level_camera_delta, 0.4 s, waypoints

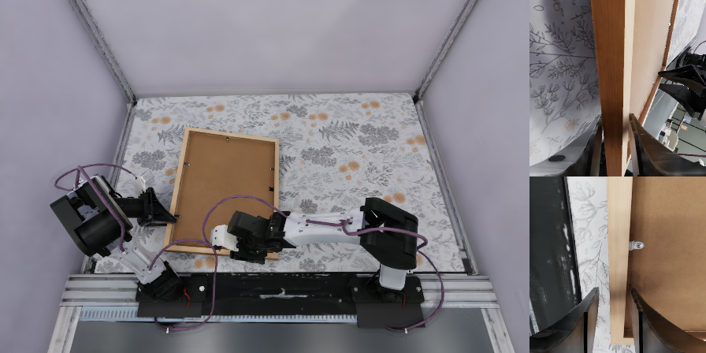R -61 918 252, -47 88 0, 2 1 100, 30. L -301 884 350, 78 58 23, 60 -80 -1, 24. Camera 959, -2 87 49, 100 2 0

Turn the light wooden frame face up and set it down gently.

R511456499500502499501 L503495500500500498476
